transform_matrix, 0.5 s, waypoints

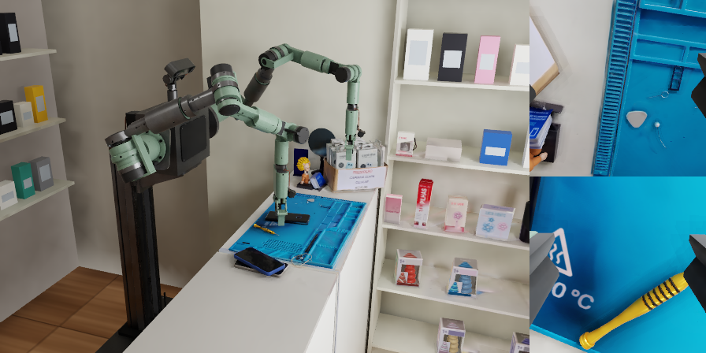R 422 -110 43, -3 3 -100, 44 -90 -4, 60. L 597 235 190, 0 -1 -100, 11 -99 1, 73. Camera 937 -1676 804, -32 88 -34, 94 34 0
right matrix: 0.896 0.442 -0.028 0.422 0.443 -0.896 0.033 -0.110 -0.010 -0.042 -0.999 0.043; gripper: 0.060
left matrix: 0.994 0.112 0.004 0.597 0.112 -0.994 -0.006 0.235 0.003 0.006 -1.000 0.190; gripper: 0.073

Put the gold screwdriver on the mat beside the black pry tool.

right matrix: 0.999 -0.048 -0.021 0.400 -0.047 -0.999 0.003 -0.132 -0.021 -0.002 -1.000 0.041; gripper: 0.062
left matrix: 0.994 0.111 0.004 0.597 0.111 -0.994 -0.006 0.235 0.003 0.006 -1.000 0.190; gripper: 0.075
